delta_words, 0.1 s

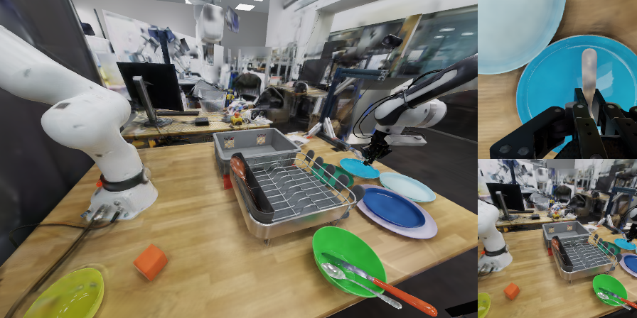R 647 407 609, 0 100 0, -100 0 2, 12. Camera 469, 1 55 84, 100 -2 0

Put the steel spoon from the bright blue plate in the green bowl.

R left 5 up 40 near 22 tipnear 1 close 12
